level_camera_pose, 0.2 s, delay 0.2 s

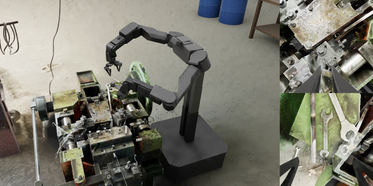R -216 1031 1816, 13 99 -11, -65 0 -76, 99. L -147 1044 1448, -39 91 14, 33 0 94, 19. Camera 1155, 0 56 83, 100 0 0
R446758704513599489435500424099 L463761612461591514533500594019

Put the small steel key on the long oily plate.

R446758704513599489435500424100 L448768607462592511526500596000
